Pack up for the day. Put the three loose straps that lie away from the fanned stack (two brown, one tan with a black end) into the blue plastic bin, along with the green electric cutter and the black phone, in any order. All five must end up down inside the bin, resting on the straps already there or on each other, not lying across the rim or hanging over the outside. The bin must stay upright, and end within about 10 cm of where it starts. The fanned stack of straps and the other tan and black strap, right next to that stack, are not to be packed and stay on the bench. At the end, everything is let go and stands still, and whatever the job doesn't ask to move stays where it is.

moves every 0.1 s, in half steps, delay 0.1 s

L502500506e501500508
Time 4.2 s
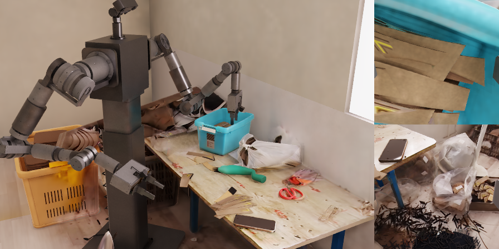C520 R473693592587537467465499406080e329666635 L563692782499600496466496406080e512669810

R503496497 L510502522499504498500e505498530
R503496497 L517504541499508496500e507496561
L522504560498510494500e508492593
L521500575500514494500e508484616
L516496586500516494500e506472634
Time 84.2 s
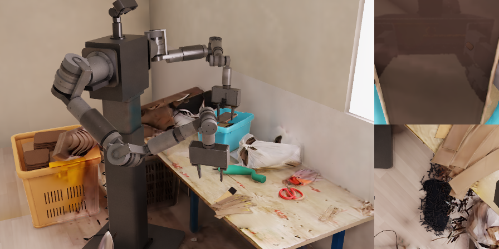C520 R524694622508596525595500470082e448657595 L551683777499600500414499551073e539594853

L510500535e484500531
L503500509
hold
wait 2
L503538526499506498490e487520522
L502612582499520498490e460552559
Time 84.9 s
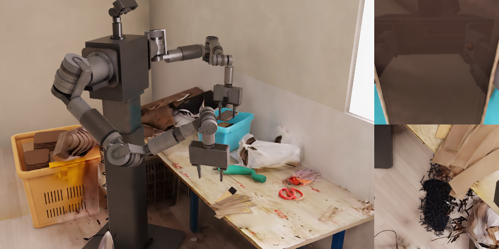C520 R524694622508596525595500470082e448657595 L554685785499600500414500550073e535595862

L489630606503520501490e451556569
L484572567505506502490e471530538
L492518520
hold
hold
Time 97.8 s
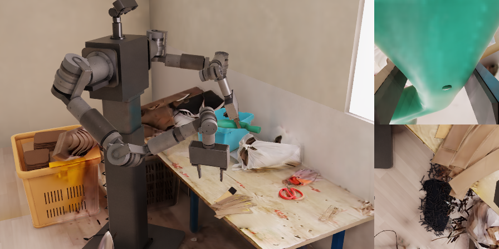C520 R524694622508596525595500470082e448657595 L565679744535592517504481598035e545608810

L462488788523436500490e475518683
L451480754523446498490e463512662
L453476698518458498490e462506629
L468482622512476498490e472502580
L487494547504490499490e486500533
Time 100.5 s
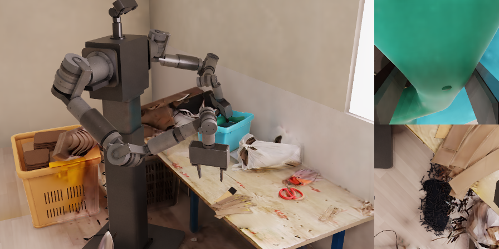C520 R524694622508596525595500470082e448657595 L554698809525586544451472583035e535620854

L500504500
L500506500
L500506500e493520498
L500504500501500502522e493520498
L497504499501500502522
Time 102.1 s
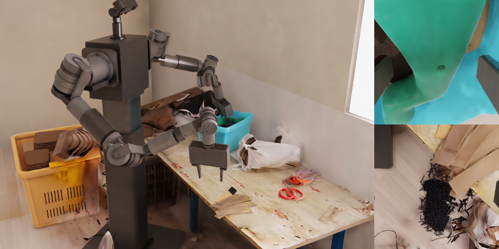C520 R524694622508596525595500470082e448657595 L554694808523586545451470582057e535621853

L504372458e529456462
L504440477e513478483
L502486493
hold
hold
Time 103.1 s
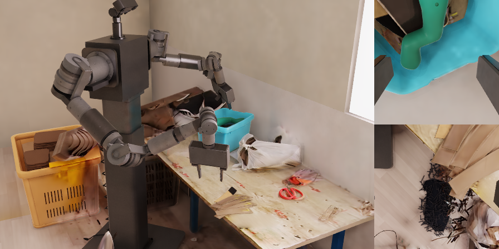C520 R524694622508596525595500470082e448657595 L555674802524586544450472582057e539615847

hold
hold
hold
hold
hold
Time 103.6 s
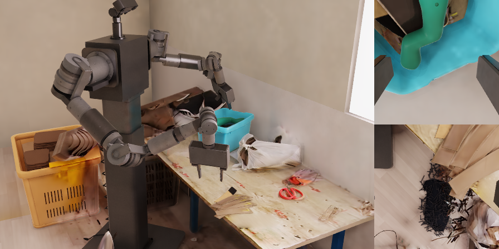C520 R524694622508596525595500470082e448657595 L555674802524586544450472582057e539615847

done
